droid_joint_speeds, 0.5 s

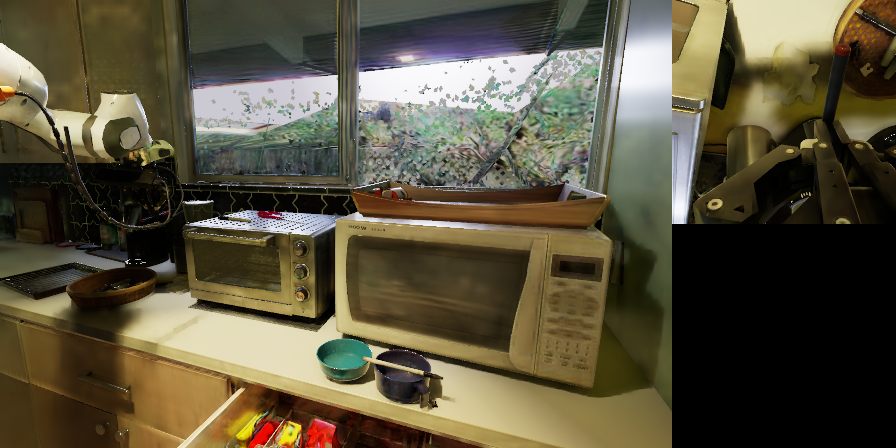R joints 30 13 -3 -92 7 133 -3, 658 354 289, 34 28 -90, -45 89 10, 7. Camera 33 -602 438, 86 48 -18, 48 -87 -1

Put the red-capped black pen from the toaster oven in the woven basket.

[0.15, 0.07, 0.01, 0.01, -0.19, 0.06, 0.44, 1.00]
